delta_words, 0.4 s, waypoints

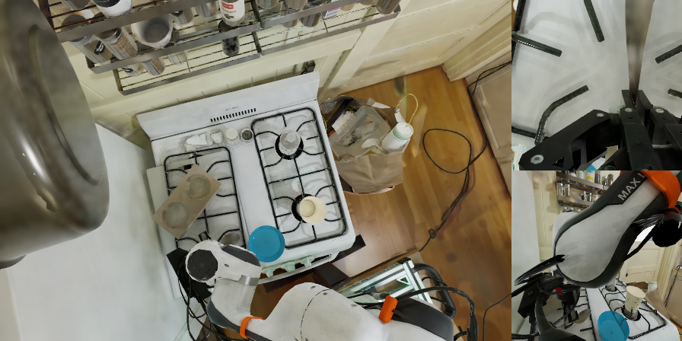R -130 1129 -124, -5 100 -2, -48 -1 88, 6. Camera 1232, 0 99 11, 100 0 0

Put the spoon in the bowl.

R right 100 up 32 near 9 tipnear 13 ccw 1 tipleft 26 close 6
